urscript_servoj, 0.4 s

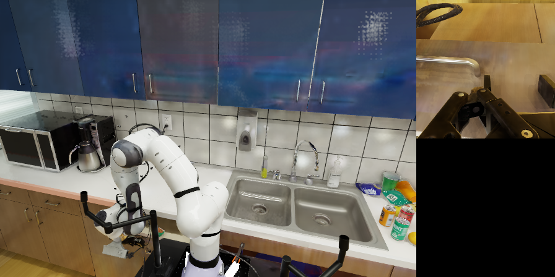R joints 79 42 -3 -127 -69 149 143, 177 422 86, 49 -14 -86, 5 99 -13, 59. Camera -700 -216 1102, 89 26 -37, 28 -96 0
servoj([1.3702, 0.7382, -0.0485, -2.2230, -1.2072, 2.6064, 2.4908])
rq_move(81)

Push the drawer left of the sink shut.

servoj([1.3813, 0.8434, -0.1247, -2.0910, -1.2730, 2.5235, 2.4919])
